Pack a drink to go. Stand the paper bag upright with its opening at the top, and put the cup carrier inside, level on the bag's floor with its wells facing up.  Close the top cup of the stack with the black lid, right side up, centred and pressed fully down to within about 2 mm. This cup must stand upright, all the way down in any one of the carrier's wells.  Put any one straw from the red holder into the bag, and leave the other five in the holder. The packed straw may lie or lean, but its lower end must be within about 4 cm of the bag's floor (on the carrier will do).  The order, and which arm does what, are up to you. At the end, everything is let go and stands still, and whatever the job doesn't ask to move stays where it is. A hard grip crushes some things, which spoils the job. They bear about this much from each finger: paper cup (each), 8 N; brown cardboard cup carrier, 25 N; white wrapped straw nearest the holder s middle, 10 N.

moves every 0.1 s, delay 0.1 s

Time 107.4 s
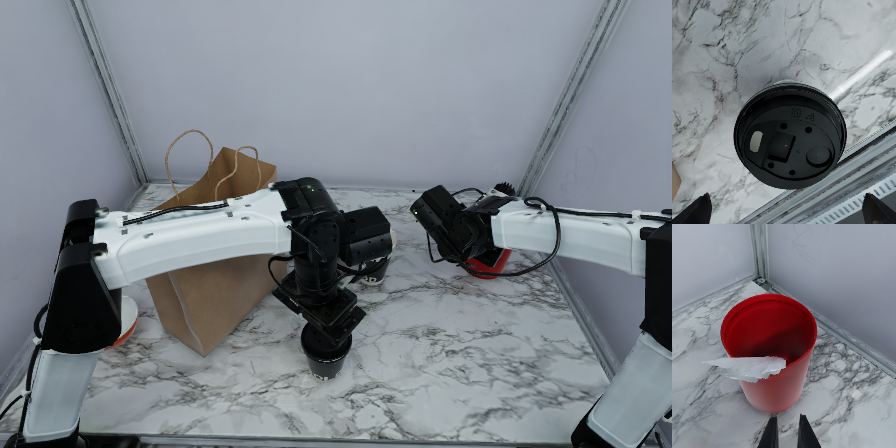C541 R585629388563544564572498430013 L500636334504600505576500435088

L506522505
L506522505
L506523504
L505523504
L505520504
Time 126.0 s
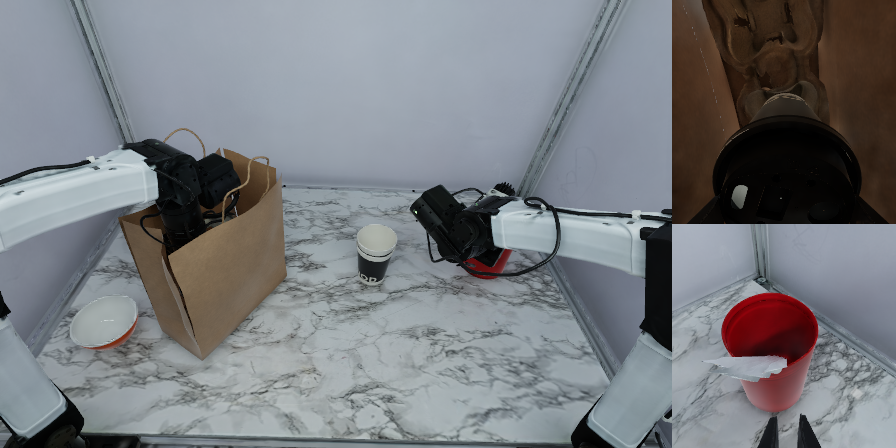C541 R585629388563544564572498430012 L445637358498600506579506438071

L501508504
L501508504
L502508504501500498500
L502508504
L502509504
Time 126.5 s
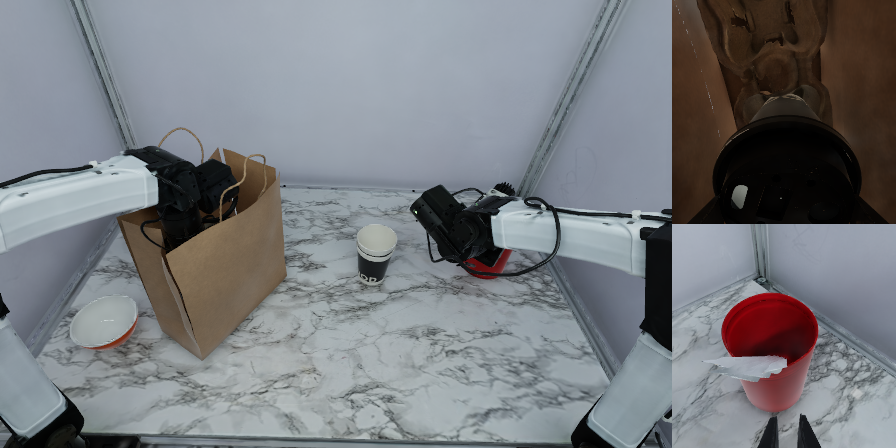C541 R585629388563544564572498430012 L445640358499600506579504439071

L502509504
L502508504
L502509504
L502510504
L502511503
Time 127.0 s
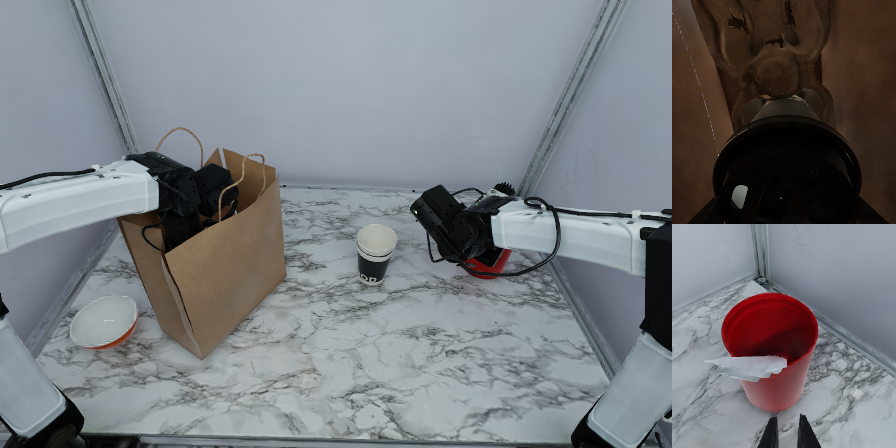C541 R585629388563544564572498430012 L445642359500600507579504439071

L502511503
L500500500
hold
hold
hold
L501500501500500500514
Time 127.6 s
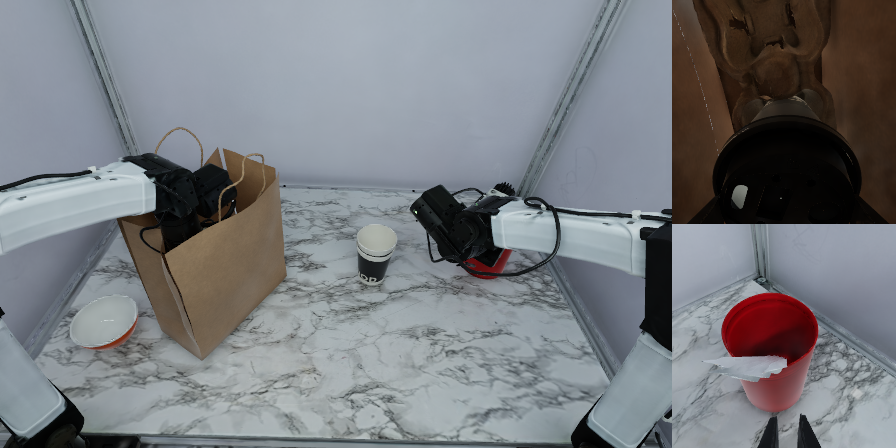C541 R585629388563544564572498430012 L445642359501600507579504439071

L501500501500500500507
hold
hold
hold
hold
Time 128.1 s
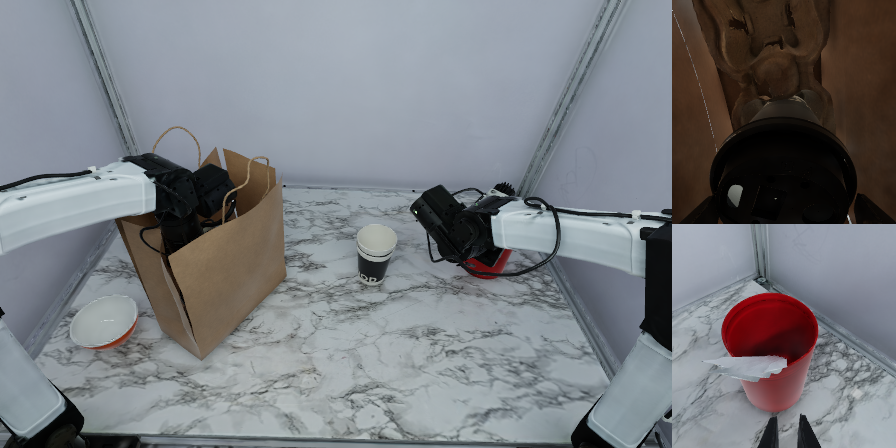C541 R585629388563544564572498430012 L445642359501600507579504439078

hold
L500493500
L500486500
L501480500
L500476499
L499481497500500500460
L498486495499500501460
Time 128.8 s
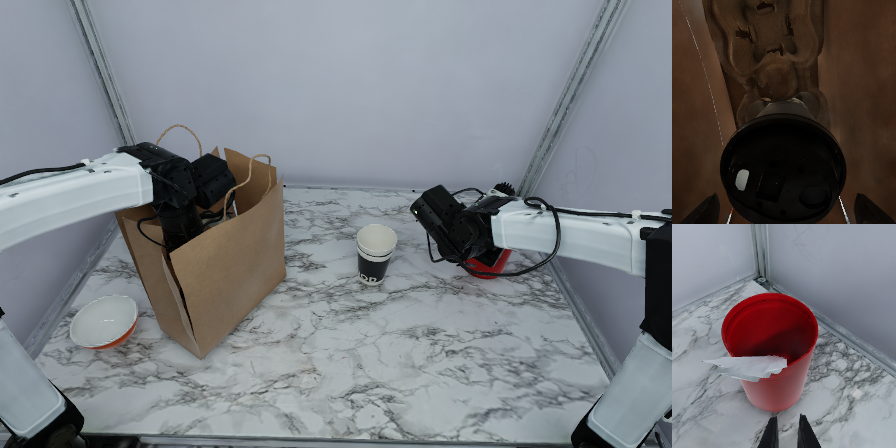C541 R585629388563544564572498430012 L446636359502600508579504439063

L499489497499499500460
L501489500500498500467
L507490510501493498474
L512492518502488497491
L516495526502482496500
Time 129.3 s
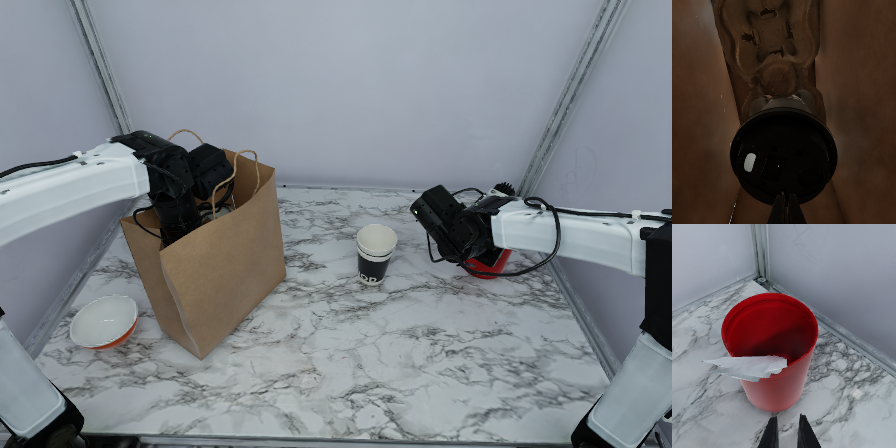C541 R585629388563544564572498430012 L447632361503600510581504441003

L518499530501479496500
L517494530503479495500
L516487529505479494500
L510473522507484494500
L506462517509488495500
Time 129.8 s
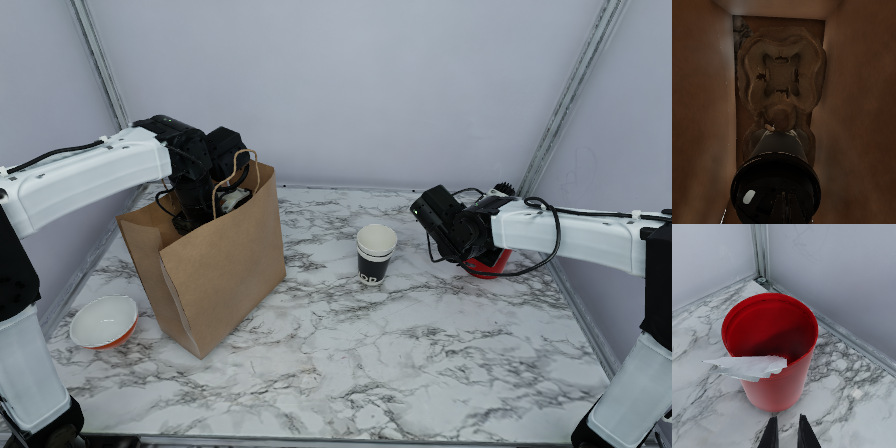C541 R585629388563544564572498430012 L453628371507599515591500459003

L501468509506492497500
R502501503 L497467504505494499500
R505501507 L494465501504495500500
R505501507 L493469501504496500500
R507502509 L492467500504497501500
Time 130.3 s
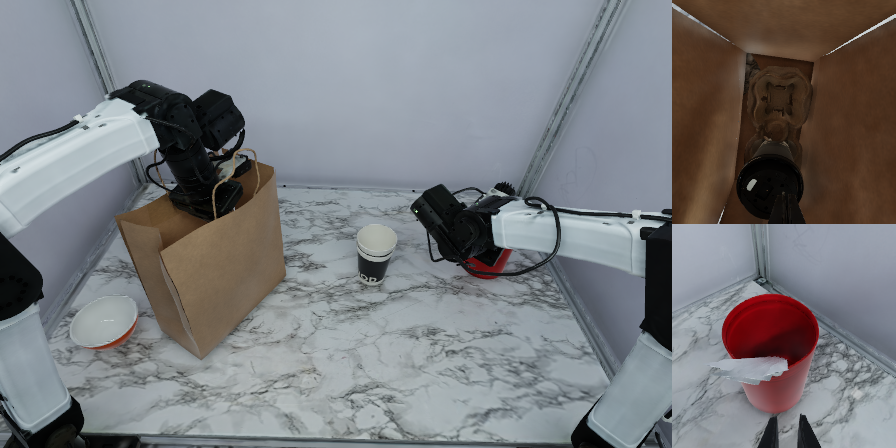C541 R586628389563544564571499430012 L455612374513596525593497463003

R506503508 L489468497502497502500
R504504507 L490471498502497502500
R503505504 L490471495504499501500
R501505502 L489478492503501502500
R501506501 L490477491505502501500
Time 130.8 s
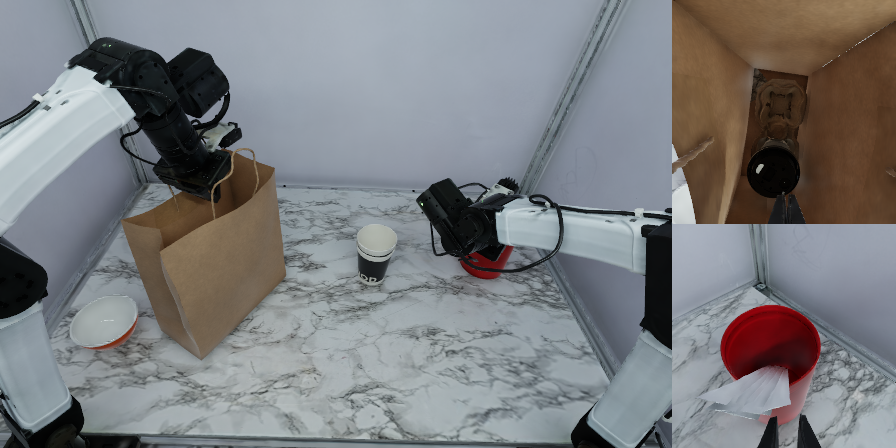C541 R587628391564543564571499430012 L454601372515595529593497463003

R501506500 L491480495505502501500
R501506500 L492480494506502500500
R501506500 L492479494507502499500
R500504500 L492476494508502499500
R500502500 L493476494509502498500
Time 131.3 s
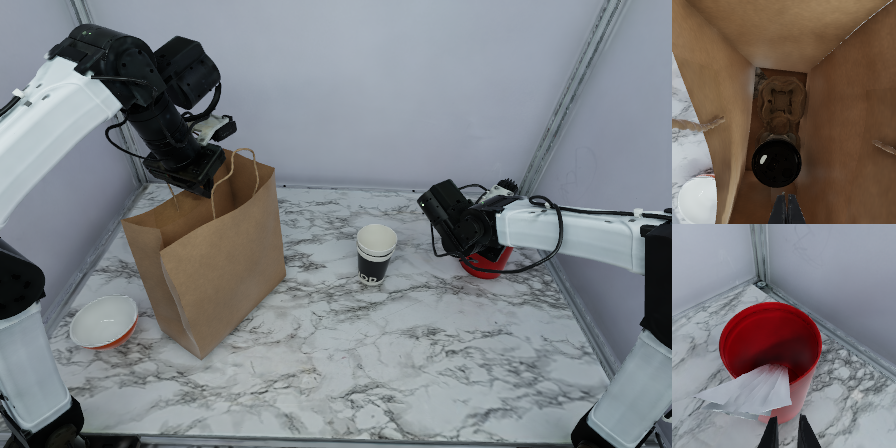C541 R588629391563544564572498430012 L452596370516594532592498460003

L493478495508502498500
L494481496507502499500
L495483497507502499500
L496484498506502499500
L495484497506502499500
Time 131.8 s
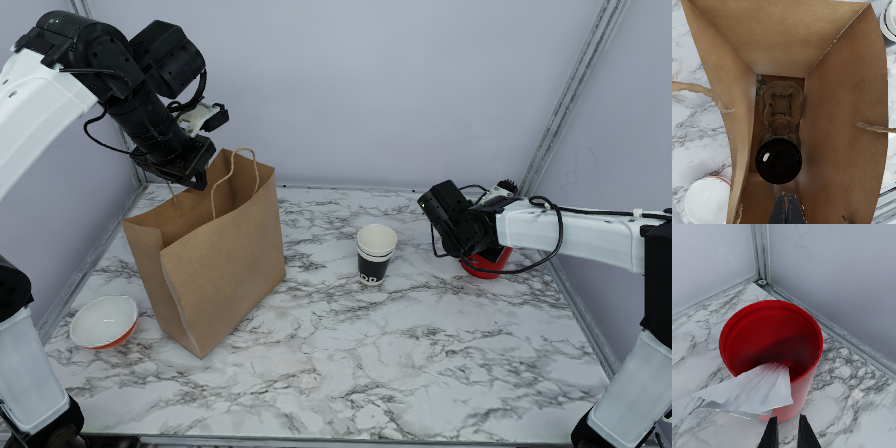C541 R587629391563544564572499430012 L451591368518592535590498457003

L496485498506501499500
L496488498505500499500
L497489499505500499500
L497490500504500499500
L497491500504500499500
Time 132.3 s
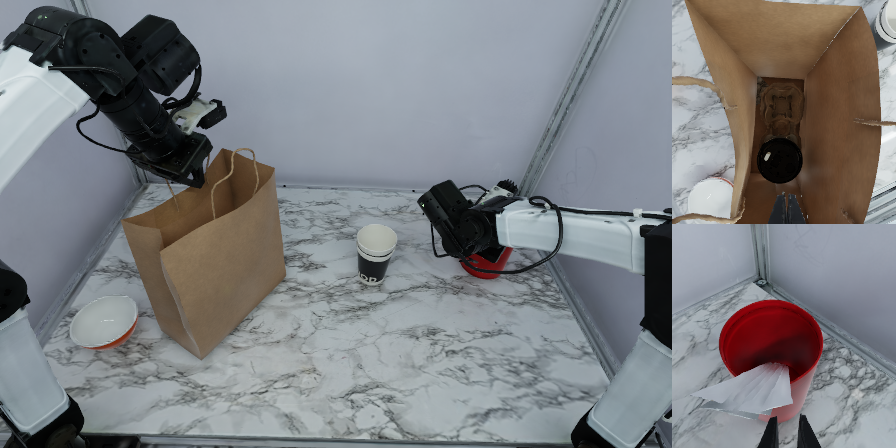C541 R588629391563544564572499430012 L451590368519591537590499456003

L497491500504500499500
L497492500504500499500
L498494501503499500500
L499497503
L500500504
L501502504
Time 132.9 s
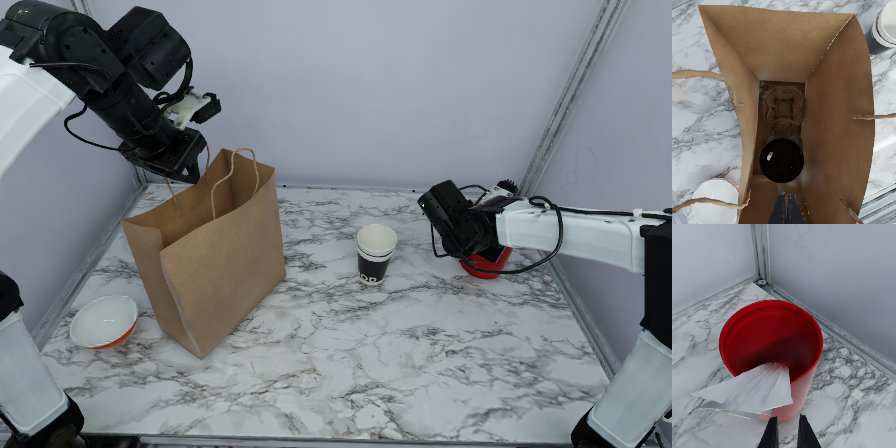C541 R588629391563544564572499430012 L450587367520589540590499456003

L502503503
L502502503
L502502503
L502503502
L502504502
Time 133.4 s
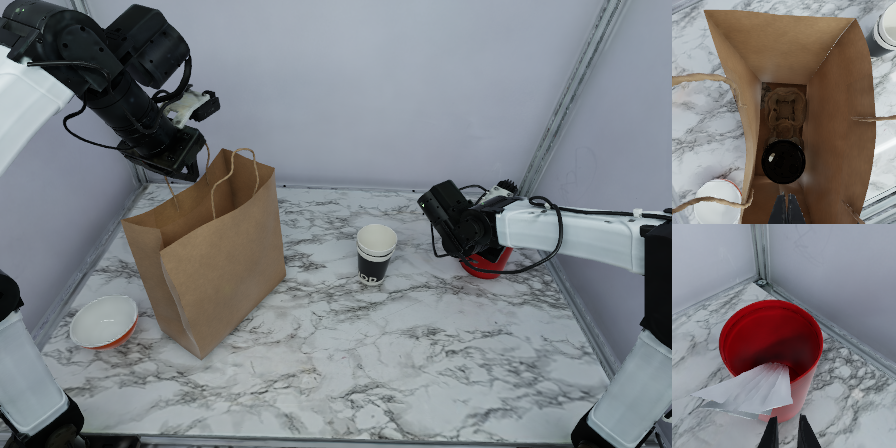C541 R588629391563544564572499430012 L450587368520589541590500457003

L502504502
L502504501
L501502500
hold
hold
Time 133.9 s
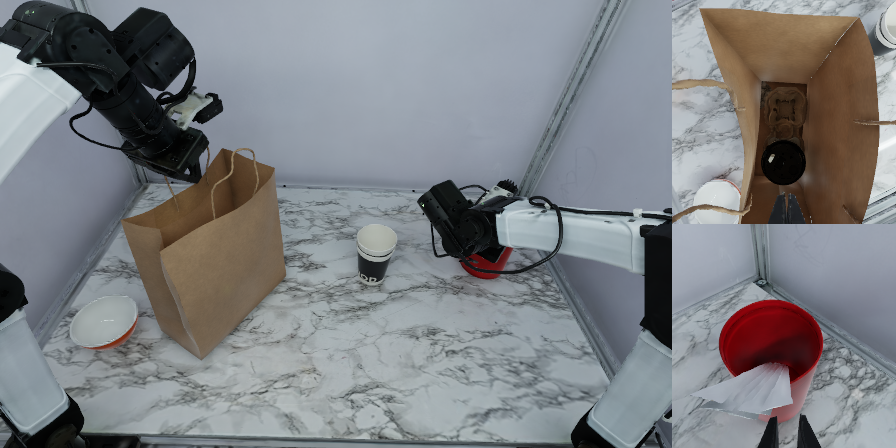C541 R588629391563544564572499430012 L450588368519590540590500457003

hold
R502498502
R504497504
R505495506
R505494507
R504492509
R503491510
R501492509
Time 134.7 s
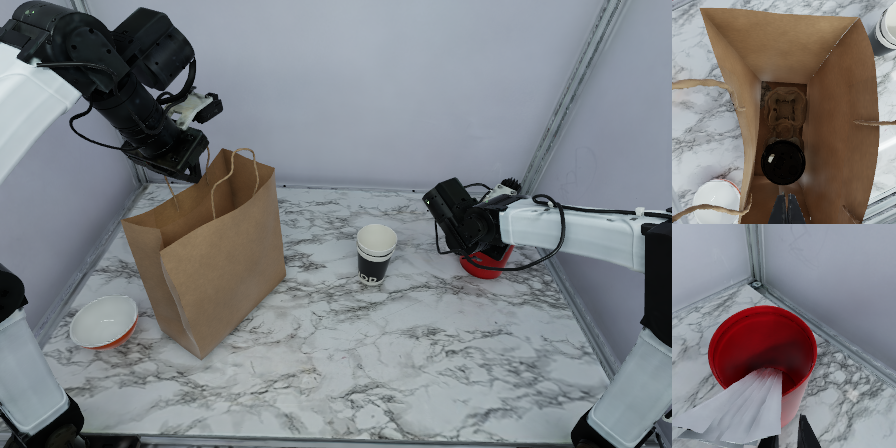C541 R591629392565544562571496429012 L450588368519590540590500457003

R500491509502498502500
R499490509502498503500
R498490509502498503500
R498490507502498503500
R496489507503498503500
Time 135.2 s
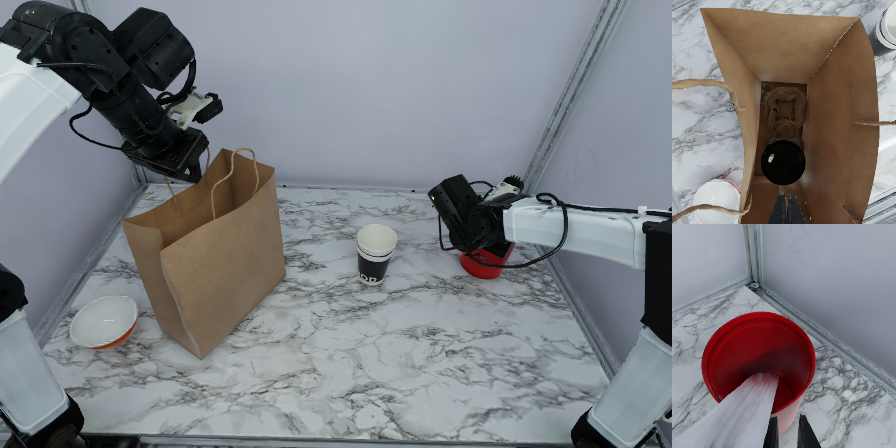C541 R593629393565545562571494430012 L450588368519590540590500457003

R495489506503499504500
R495489506504499504500
R495489506504499504500
R496490505504499503500
R497491504503499503500
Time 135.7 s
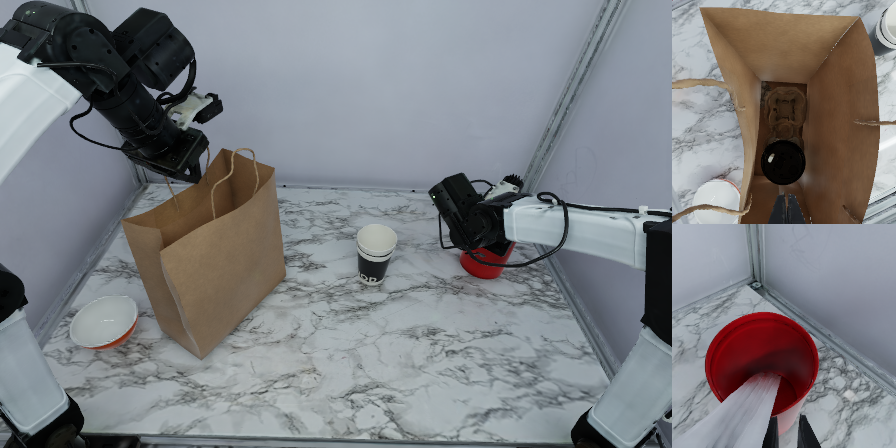C541 R592628394564545563572496430012 L450588368519590540590500457003

R498493503502500502500
R499496502
hold
R501503499
R501504498
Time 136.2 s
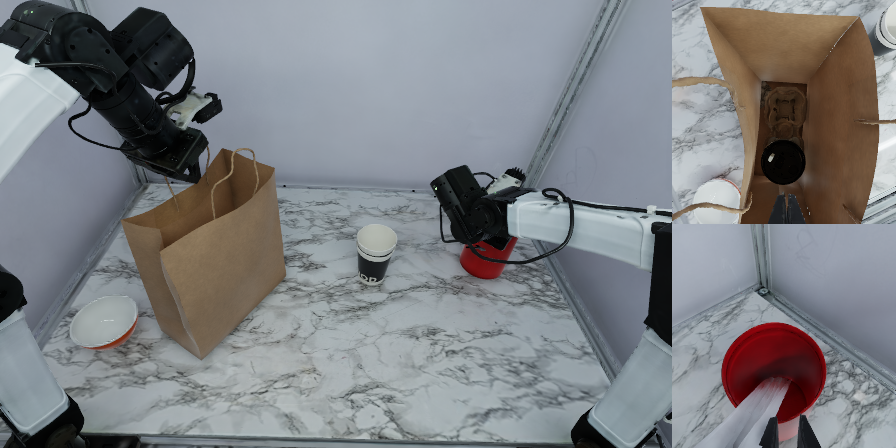C541 R591625395562545564572499431012 L450588368519590540590500457003

R501504498
R501504498
R501504498
R501504499
R500503499
R500503499
R500503500
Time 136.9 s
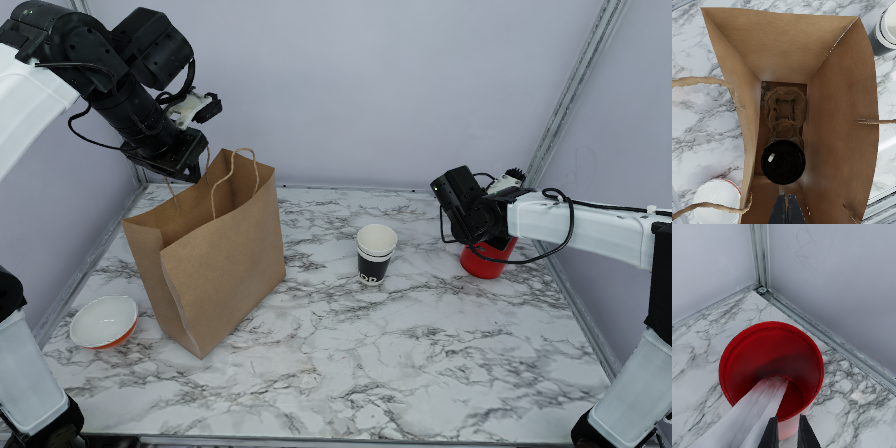C541 R591626395563545564572498431012 L450588368519590540590500457003

R500503500
R500502500
R500502500
R500502500
R500502500
R500502500
R497505497
R495506495
R493507493
R495506493
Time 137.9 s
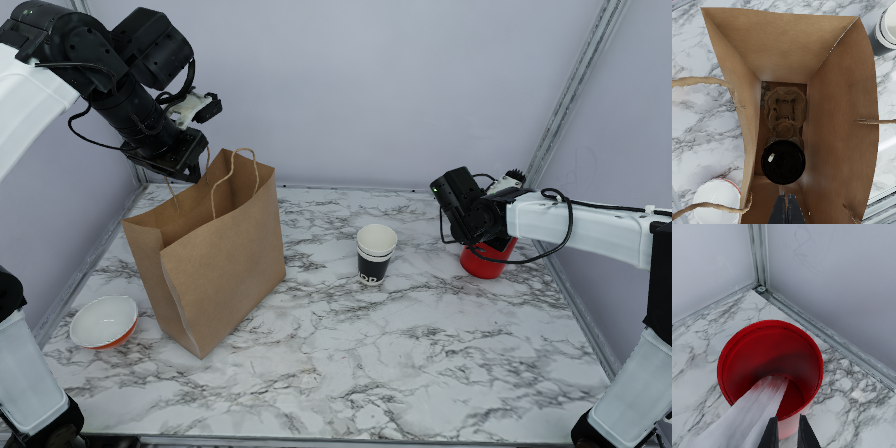C541 R591626395563545563571500430012 L450588368519590540590500457003

R493507492
R493507491
R492508490
R492508489499499497500
R494507491499499497500
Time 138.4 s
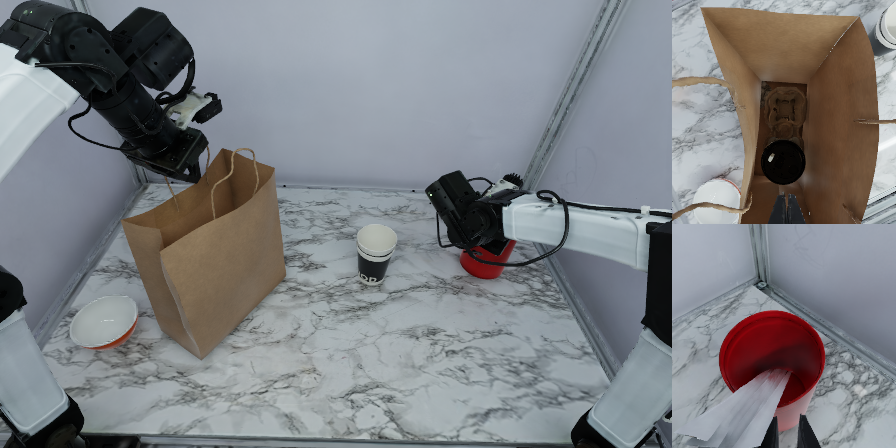C541 R589628393562546563571501430012 L450588368519590540590500457003

R497505492500500497500
R499502494500500497500
R500501495500500496500
R499501495499500496500
R499501495499500496500
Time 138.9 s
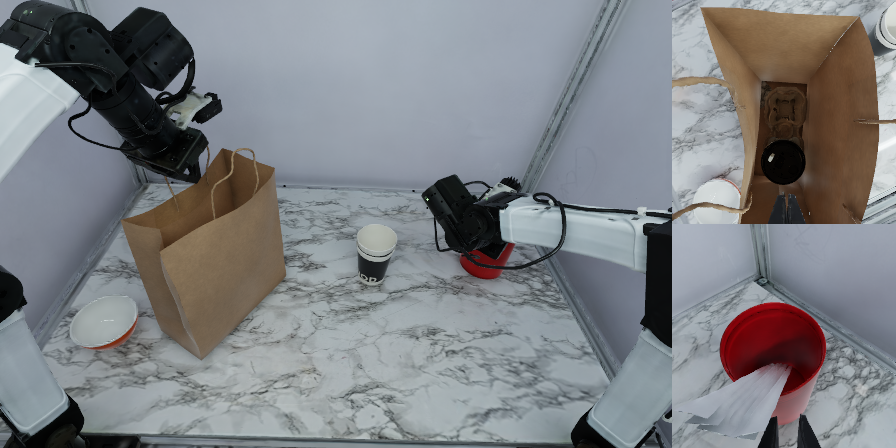C541 R588629392562546563571501430012 L450588368519590540590500457003

R499501496499499497500
R500501498
hold
R500497501
R500497501
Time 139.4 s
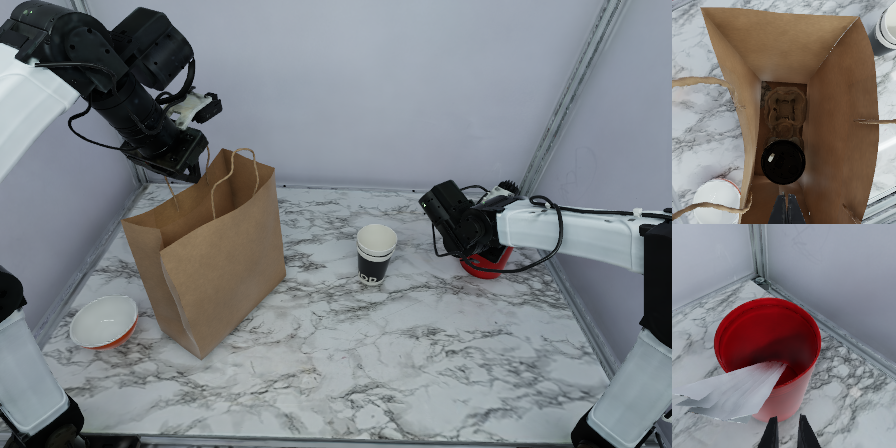C541 R588630391563545563571498430012 L450588368519590540590500457003

R499497501
R499497501
R499497501
R500498501
R499498501
R500498501
hold
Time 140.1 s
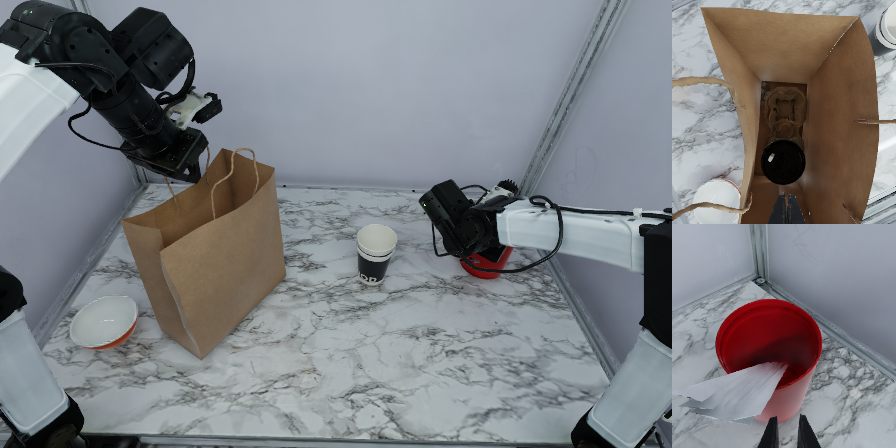C541 R588630391563545563572498430012 L450588368519590540590500457003

hold
hold
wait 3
R499499501501504500500
R497500502500507500500
R495500503500510500500
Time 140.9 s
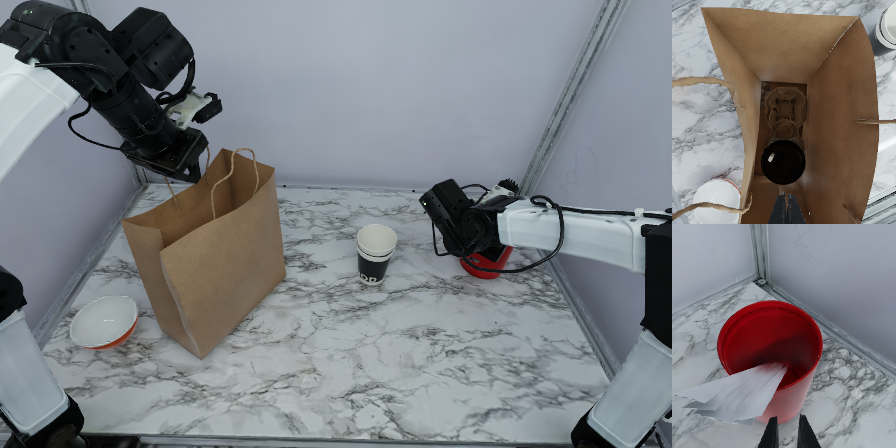C541 R588629391563545563571499429012 L450588368519590540590500457003

R493501505500512499500
R494505502499512498500
R496506500498513497500
R499504497498510497500
R500503496499507497500
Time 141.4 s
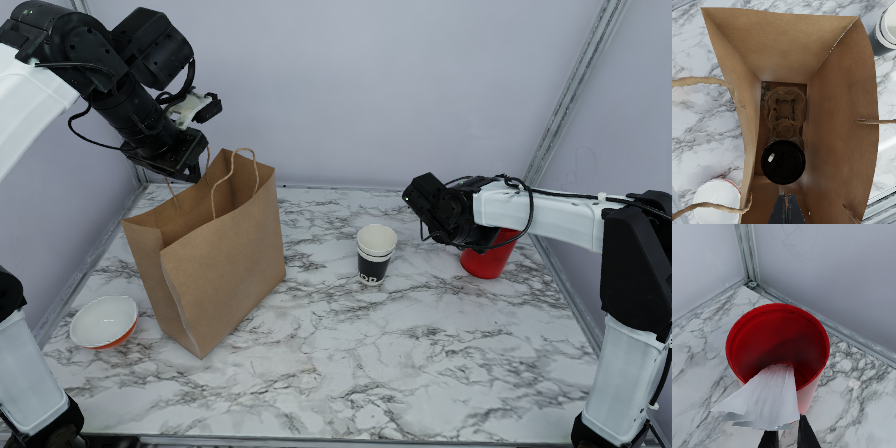C541 R585629395570546555561501421012 L450588368519590540590500457003

R502503494499503497500
R501502497499502497500
R499502499
R499502499
R498502500
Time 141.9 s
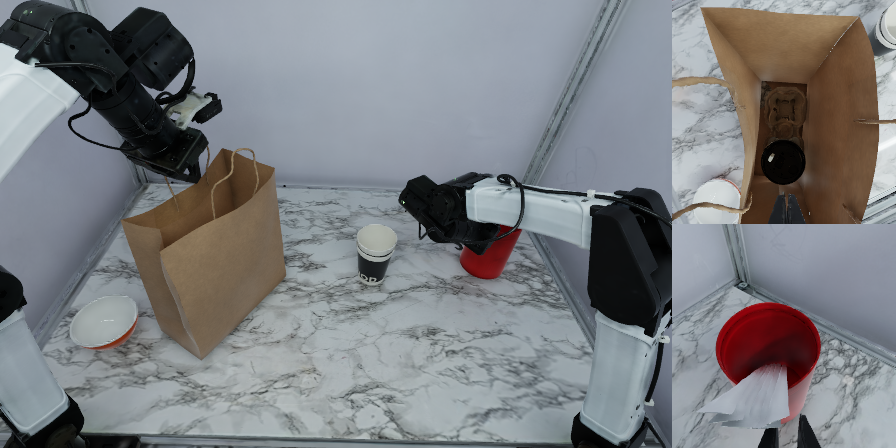C541 R586629393572545552559500419012 L450588368519590540590500457003

R498502501
hold
hold
hold
hold
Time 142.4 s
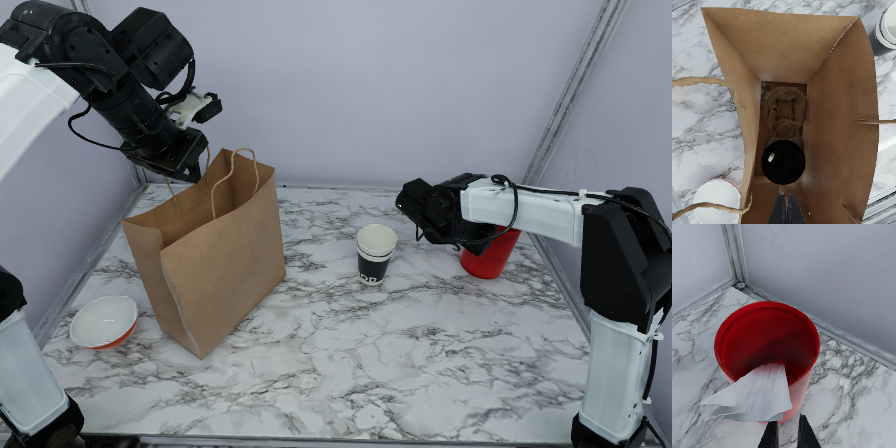C541 R586629393573544552558498419012 L450588368519590540590500457003

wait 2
R502499502501501501500
R504497504
R506496505502502502500
R508495506502503502500
R509495506502503502500
R511495507502504502500
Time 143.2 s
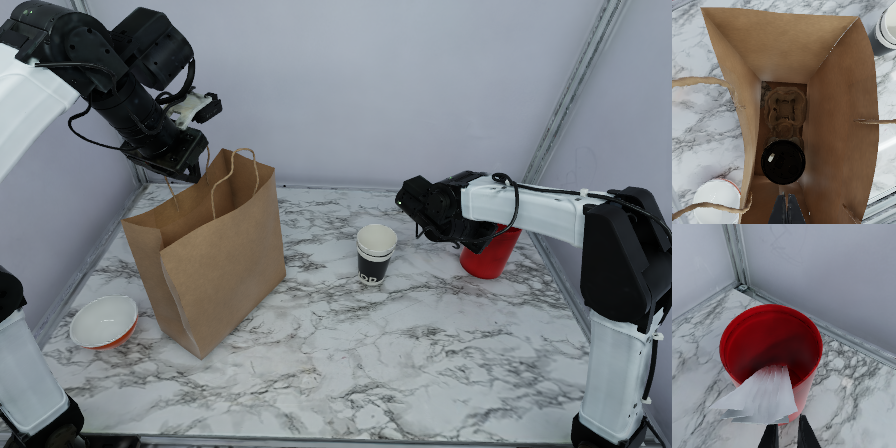C541 R585628394573544553558501419012 L450588368519590540590500457003

R513496506502504502500
R513496506502504502500
R511498505501503501500
R508498504
R506499503
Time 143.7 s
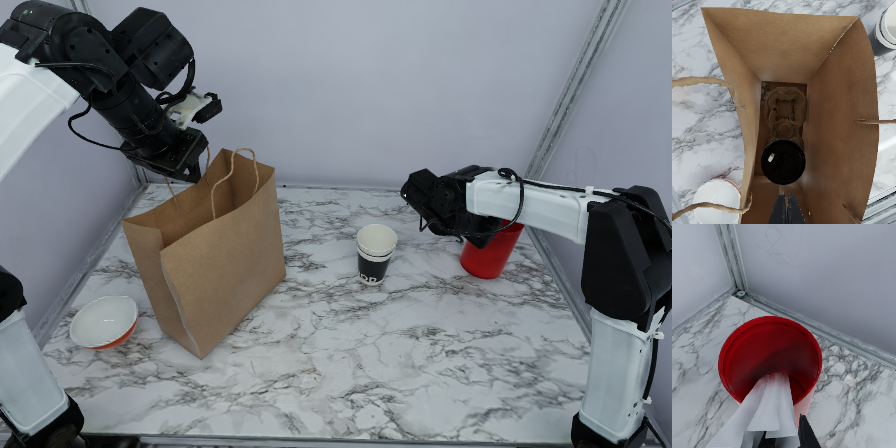C541 R588626395574544551556503417012 L450588368519590540590500457003

R505500503
R505500502
R505500502
R505500502
R504501502
hold
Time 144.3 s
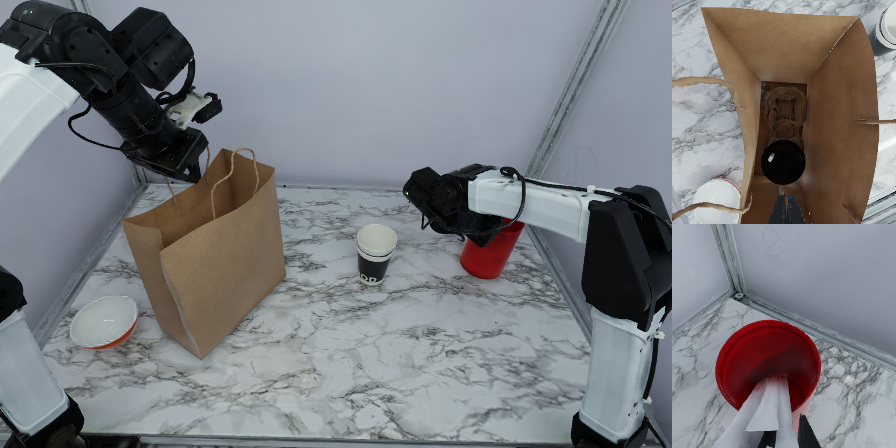C541 R589626396575544550554503416012 L450588368519590540590500457002

hold
hold
hold
hold
R499501499499500500494
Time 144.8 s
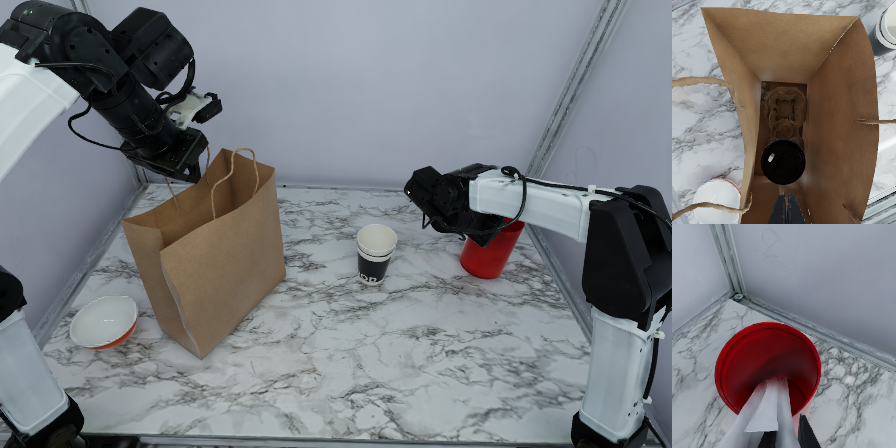C541 R589626396575544550554503416012 L450588368519590540590500457002

R499501499499500500494
hold
hold
hold
hold
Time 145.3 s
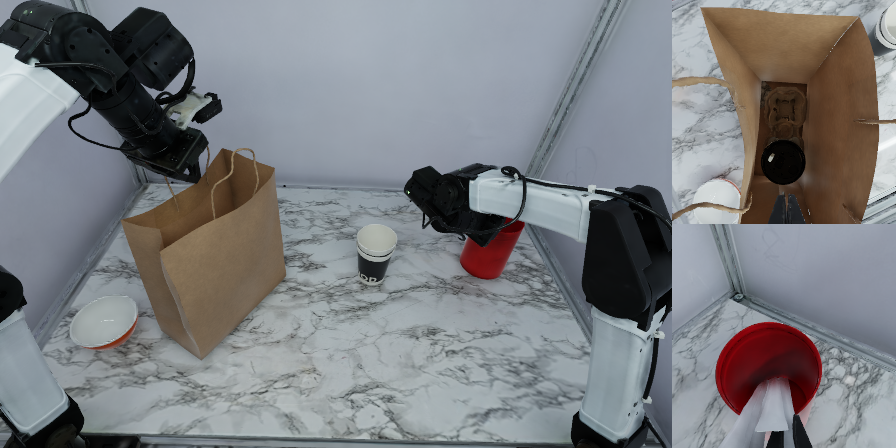C541 R589626396574544550554504416005 L450588368519590540590500457002

hold
hold
hold
hold
R500497498 L500490496507502496500
R499493498 L501480491514504492500
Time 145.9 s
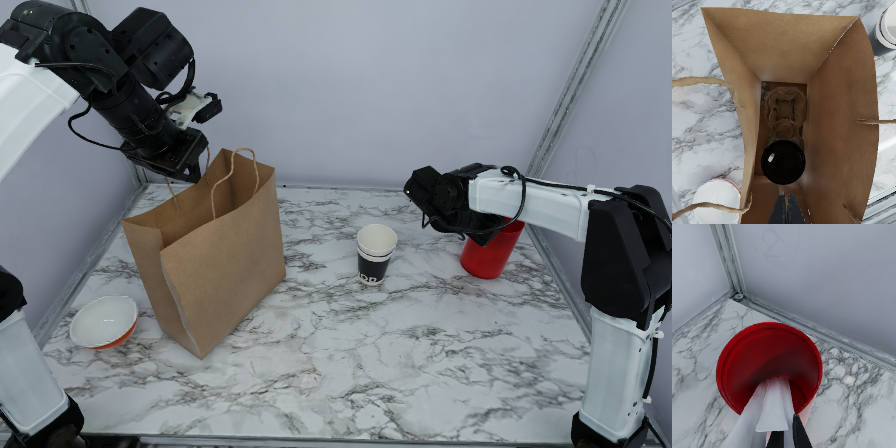C541 R589626396575544550554503416005 L450588368519590540590500457002

R496486496500499500500 L500468486520506489500
R495480495500498500500 L501455485526507486500
R490466492498494499500 L504449488527509484500
R484452488497490498500 L506453492525510485500
R480439484495487496500 L508454499522512484500
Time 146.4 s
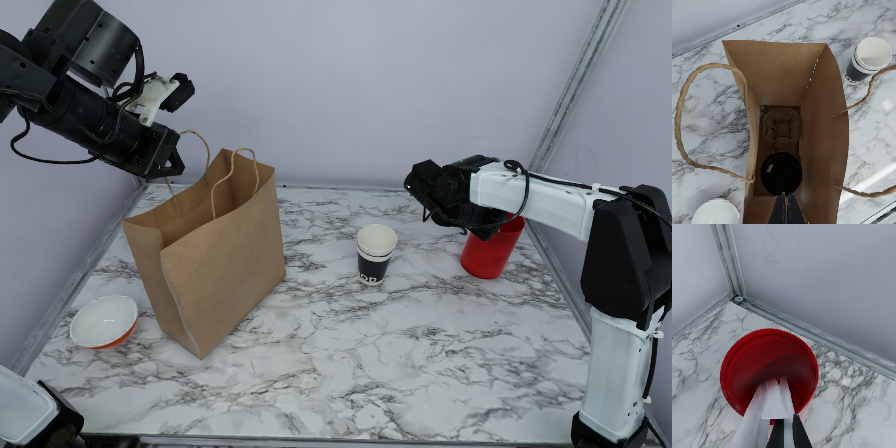C541 R588620396574544551556500417005 L447576361534573559588499452002

R480431481494484495500 L510454503519515484500
R484433479494483493500 L513460504516516484500
R487439479494483491500 L516466502515517484500
R491452481494485491500 L518472498513517487500
R489453484494484490500 L521476494513517486500
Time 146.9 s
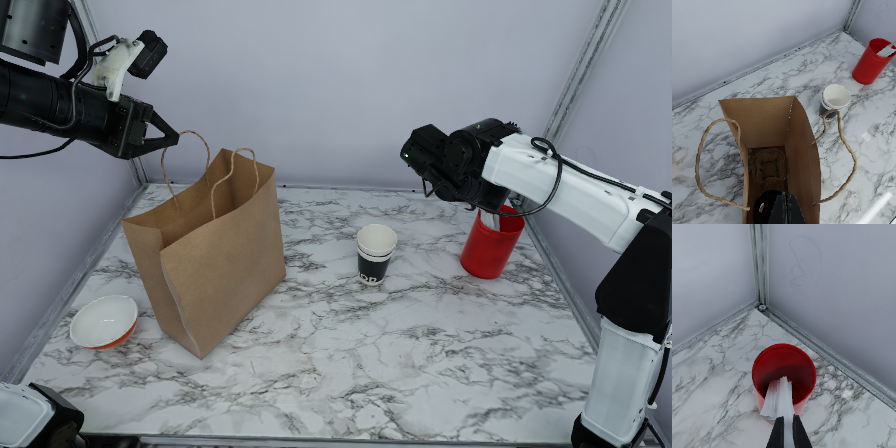C541 R580599392566543562570493429005 L450566361554556563579492439002

R489451485495482488500 L522475494514517486500
R490453486497483489500 L521480494512515487500
R489448485498482489500 L522478494513515486500
R489445485499481489500 L523478493514516486500
R490450488500483490500 L521481493513514487500
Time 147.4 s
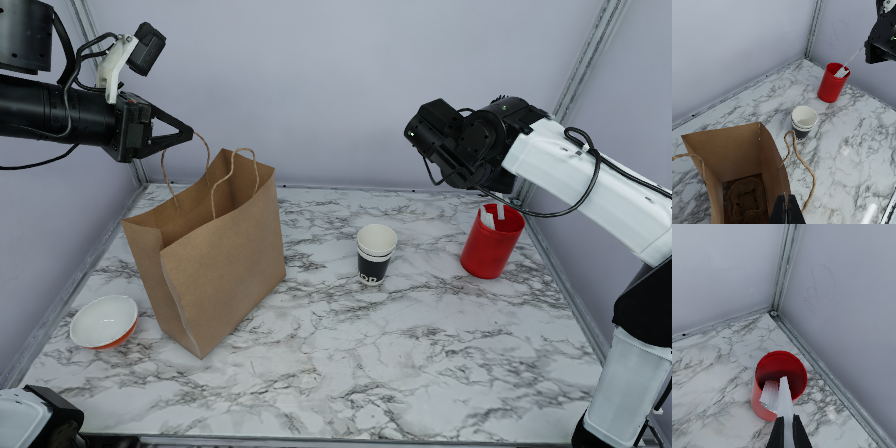C541 R575586388558541570581478446005 L457563358571541557566489426002

R490454493505485497500 L524479491514516485527
R490456499510486506500 L528478488515517483527
R489460504513486515500 L531478485516520481518
R486464505513486522500 L532476483517521480500
R485473505511485526500 L533472481518522479500
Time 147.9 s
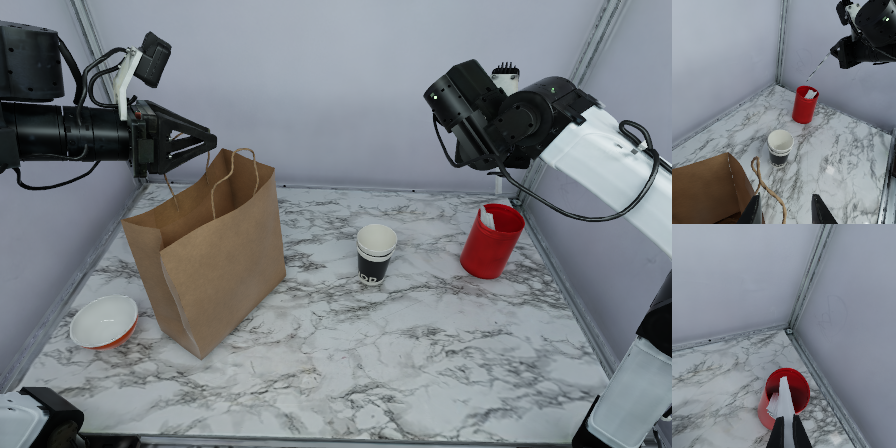C541 R571573387544538581590484459005 L465563356585523547551489415029

R482480506509484527500 L532471480518522479500
R481487506506483528500 L531471479518522479500
R479488503505482529500 L529471478518521479500
R478488500505481530500 L520474482515516483500
R477488496504481531500 L511477486511510488500
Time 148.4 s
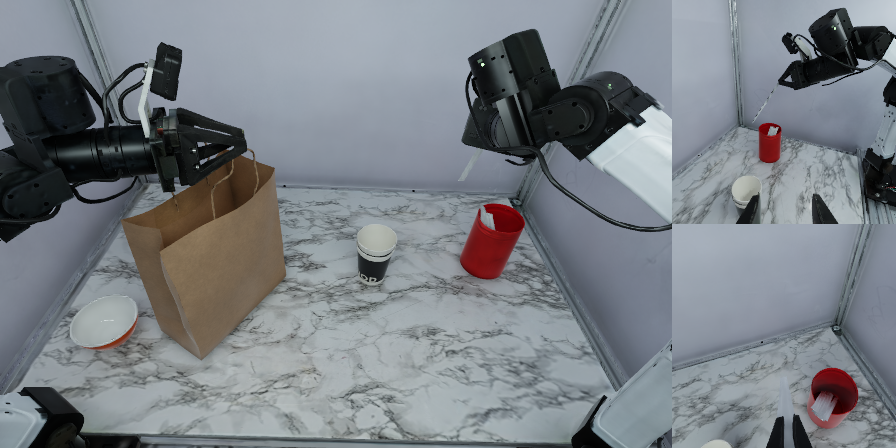C541 R567571388519544588596511473005 L476559350596498528528495404029

R476488494504482532500 L504482493507505493500
R475487492504482533500 L503489496503503496500
R474488490503482533500 L503495497501503498500
R473487489502482534500 L503497498
R473484487502483534500 L503499499
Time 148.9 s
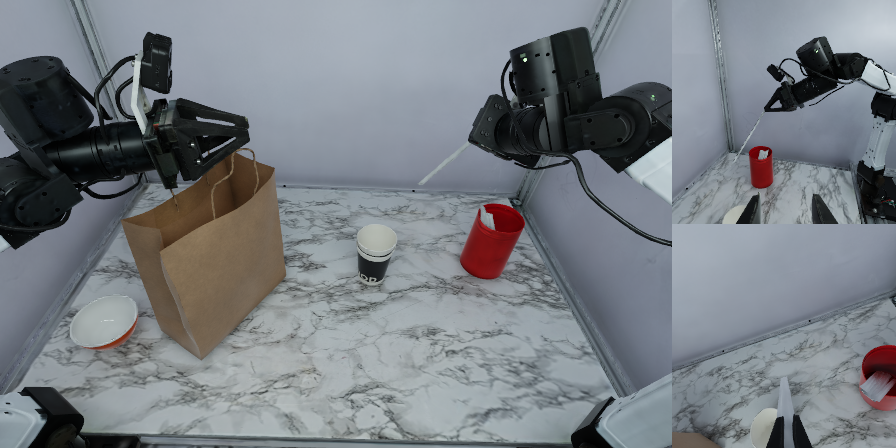C541 R562572385491548587591540488005 L477554348597490523523499403029

R472482486503483534500 L502501501
R472482485503483534500 L501501501
R473480484503483535500
R473477484504483535500
R472475484504483535500
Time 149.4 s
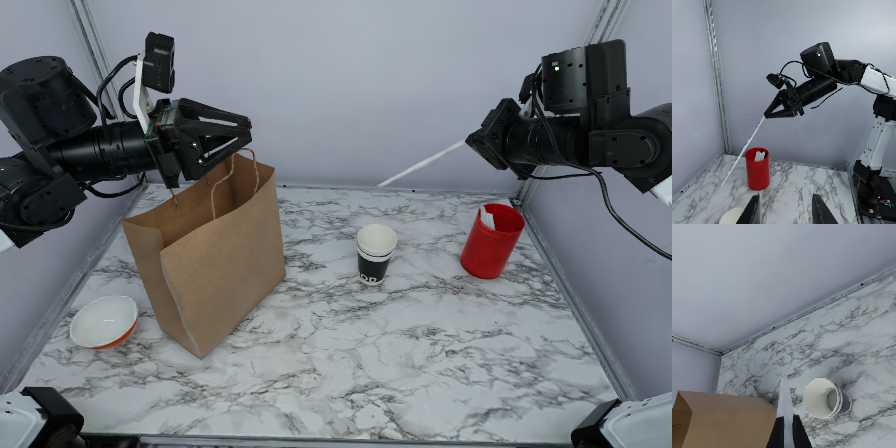C541 R556573380464545582574567496005 L478555348597490522522499402029

R471472483505483535500
R471471483505483535500
R472470482506483535500
R473469481506483535500
R474467480507482535500
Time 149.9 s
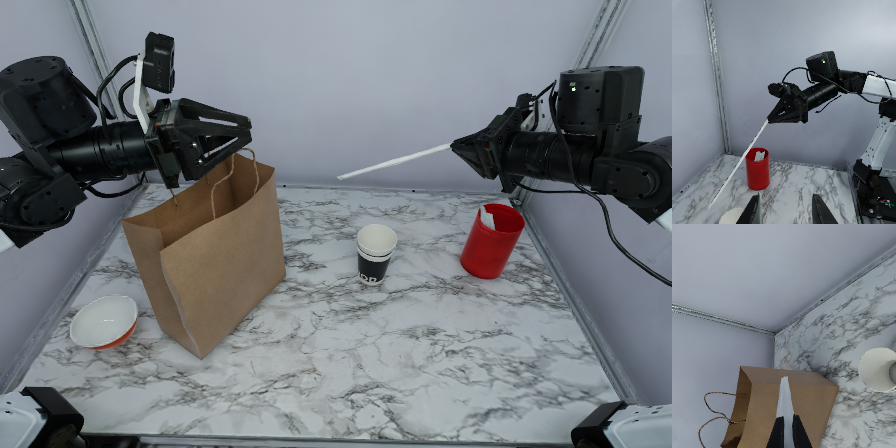C541 R548573376440531574548588501005 L478555348597490522522499402029

R474466480507482534500
R475465479507481534500
R475465477507480534500
R476466475507480533500
R476465472507479533500
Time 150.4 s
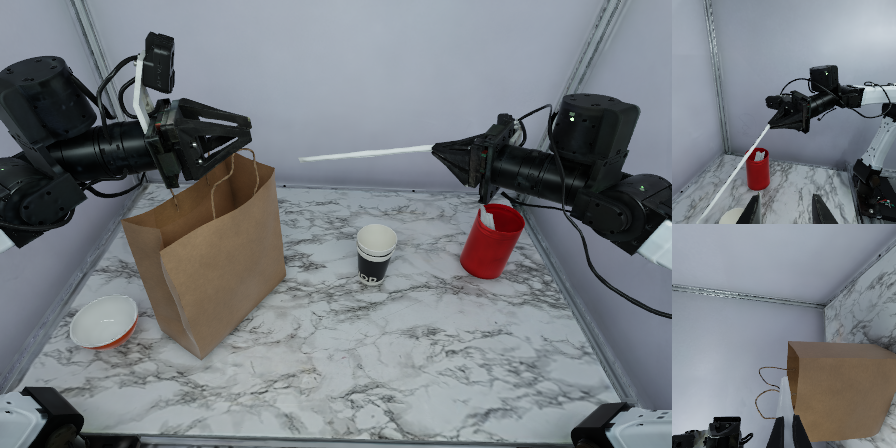C541 R539572372423511563516599502005 L478555348597490522522499402030

R478464471508480532500
R480465470508481529500
R482467470509482525500
R487471475509486519500
R490477478508488516500
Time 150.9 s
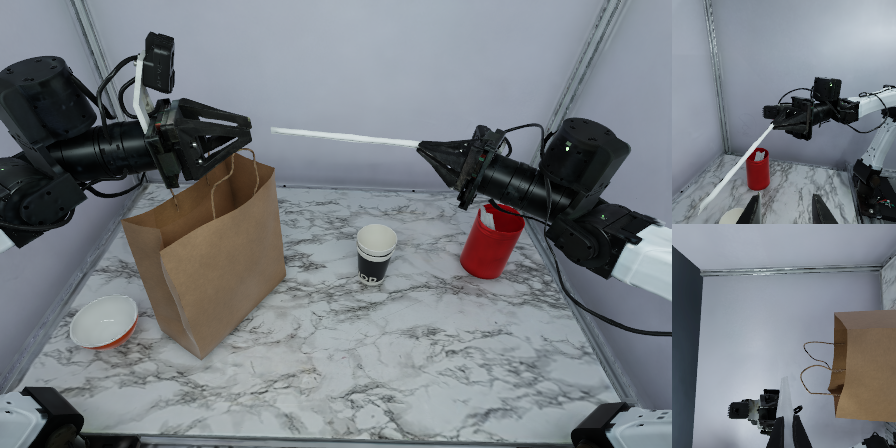C541 R533568368415489551488599502005 L478555348597490522522499402030

R490482479507489514500
R490485479506489514500
R489487479506488514500
R490487479506489514500
R493486480506490511500
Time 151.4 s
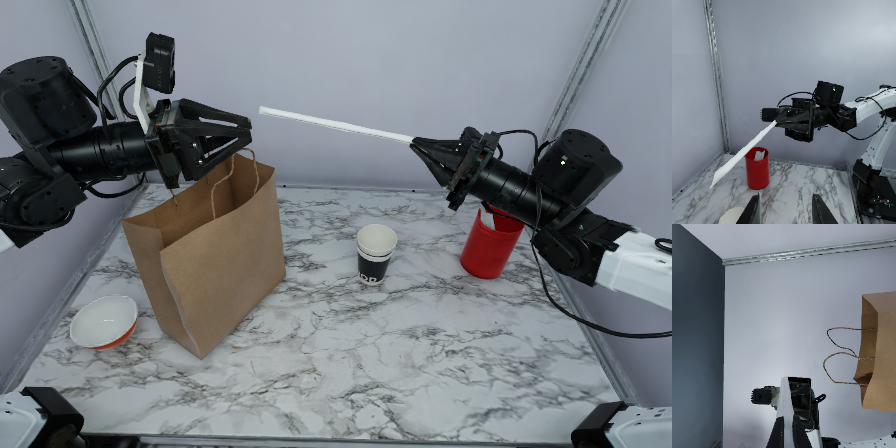C541 R530566366414478546475597500005 L478555348597490522522498402030

R495486481507492509500
R498486483507494507500
R499489484507494505500
R498493485506495504500
R498495486506495503500
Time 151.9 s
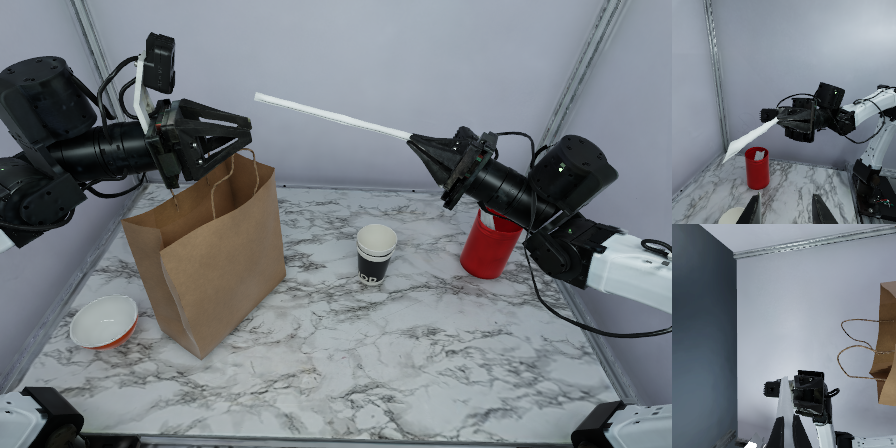C541 R529564365414473543470595500005 L478555348597490522522498402030

R499495487505496502500
R500492490505497502500
R501492493504498502500
R502493495503499502500
R502496497
